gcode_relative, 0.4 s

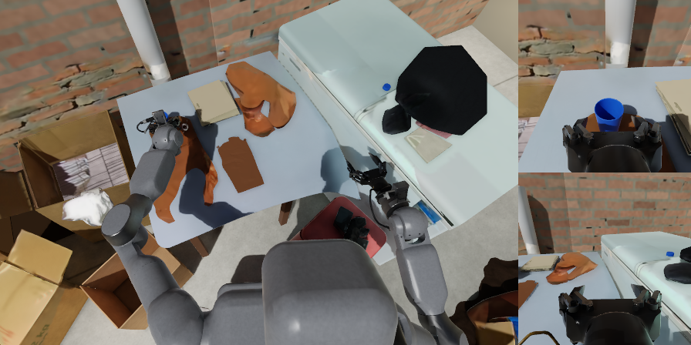R 540 -328 201, 92 25 -29, 26 -96 1, 88. L 827 418 59, 74 27 -62, 35 -94 1, 84. Camera 8 52 1175, 45 -3 -89, -4 -100 1

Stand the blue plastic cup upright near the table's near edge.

T1 G91 G1 X0.0 Y0.0 Z0.0 A0.0 B0.0 C0.0 S87.8
T2 G91 G1 X4.2 Y1.1 Z-2.7 A-0.1 B0.0 C0.3 S77.0
